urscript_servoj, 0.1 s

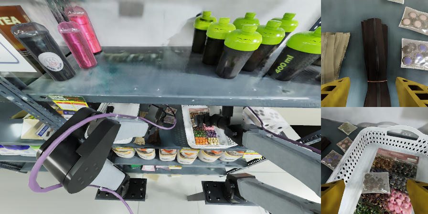R joints 5 67 29 0 -12 -8, 329 -165 120, 75 28 -60, 33 -94 -2, 85. L joints -27 89 35 2 -15 -18, 332 108 40, 65 -3 -76, -6 -100 -1, 60. Camera -40 55 603, 66 3 -75, 3 -100 -1
servoj([0.0845, 1.1688, 0.5121, -0.0023, -0.2152, -0.1319]) # right
rq_move(22) # right
servoj([-0.4796, 1.5582, 0.6090, 0.0393, -0.2664, -0.3159]) # left
rq_move(91) # left

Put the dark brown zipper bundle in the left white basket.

rq_move(23) # right
servoj([-0.4818, 1.6229, 0.6308, 0.1162, -0.2537, -0.2803]) # left
rq_move(90) # left
